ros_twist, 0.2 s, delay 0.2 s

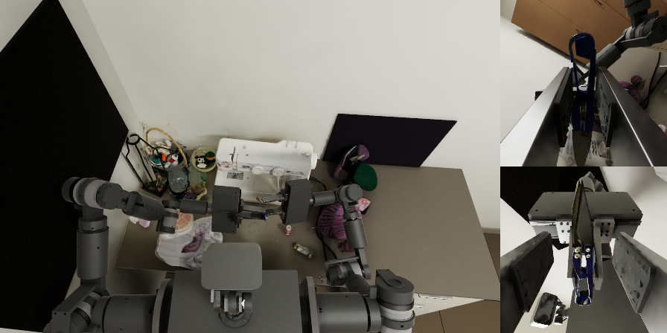R 341 -86 289, -24 94 23, -51 8 -86, 44. L 307 -71 308, -10 -99 -3, -50 8 -86, 16. Camera -88 -33 1230, 53 0 -85, -1 -100 0

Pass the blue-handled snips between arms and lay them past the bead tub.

right_twist: {linear: {x: -0.023, y: -0.074, z: -0.094}, angular: {x: -0.44, y: 0.21, z: 0.12}}
right_gripper: {position: 0.056}
left_twist: {linear: {x: -0.098, y: 0.128, z: -0.126}, angular: {x: 0.72, y: -0.04, z: -0.57}}
left_gripper: {position: 0.000}
